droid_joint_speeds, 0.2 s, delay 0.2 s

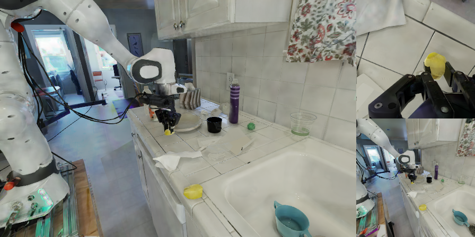R joints 1 4 -8 -135 1 138 -25, 499 -59 276, -1 0 -100, -32 95 0, 26. Camera 172 -698 614, 47 80 -37, 84 -53 -7

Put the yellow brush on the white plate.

[0.13, 0.16, 0.05, 0.23, 0.06, -0.06, 0.53, 0.70]
